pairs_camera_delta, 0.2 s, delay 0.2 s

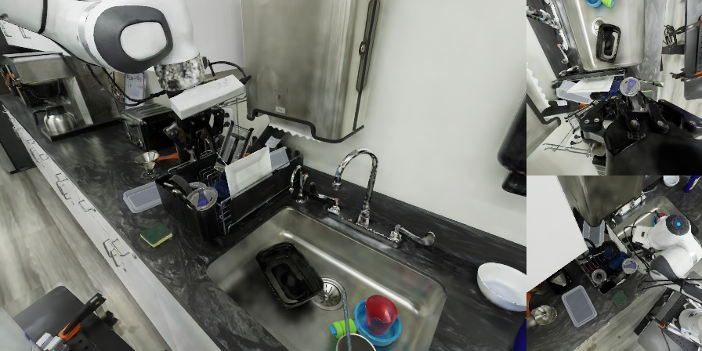R -140 -57 622, 10 75 66, -77 48 -42, 42. Camera 742, -3 -86 -51

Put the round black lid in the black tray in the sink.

position x=-46 y=+2 z=+32 rotation rx=-0.3 ry=-3.9 rz=-5.6 grip=-1
